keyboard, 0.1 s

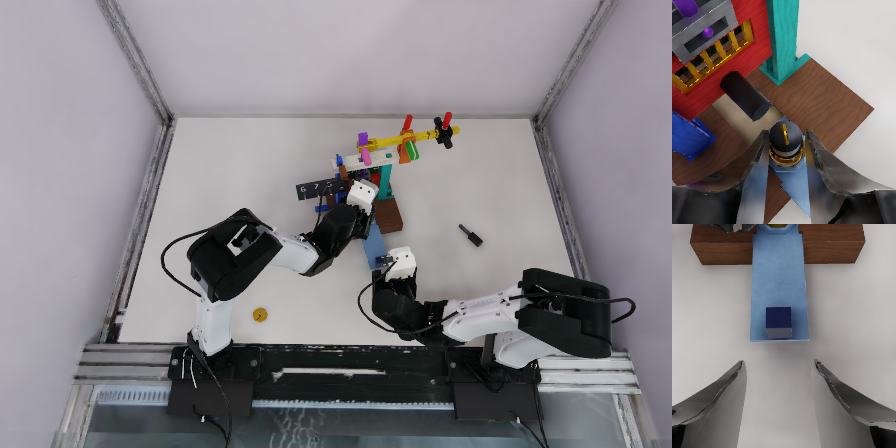R 108 923 384, -18 34 92, 98 -1 20, 46. L 70 905 547, 52 29 81, 84 -1 -54, 23. Camera 990, -1 87 49, 100 1 0

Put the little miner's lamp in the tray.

L> x23
